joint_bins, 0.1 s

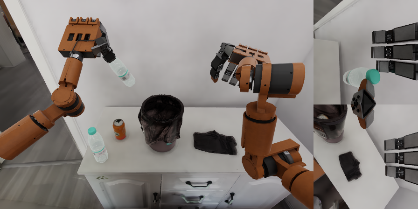R joints 153 -90 -101 -105 -40 93 24, 610 -365 381, 6 37 -93, -2 93 37, 63, tips -134 -47 135, -162 -118 133, -143 -149 130, -118 -174 117. L joints -153 -78 -32 75 -121 40 -98, 763 119 450, 36 -19 -92, 79 59 19, 27, tips -134 62 126, -133 106 124, -97 120 122, -73 143 110. Torso joints 513. Base. Head -8 38. Camera 81 -9 695, 78 -11 -62, -14 -99 1

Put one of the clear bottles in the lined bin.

128 128 128 128 128 128 128 141 128 128 128 128 128 128 128 128 128 128 128 128 127 128 128 129 128 127 128 54 128 128 128 128 128 128 128 128 128 128 128 128 128 128 128 128 128 128
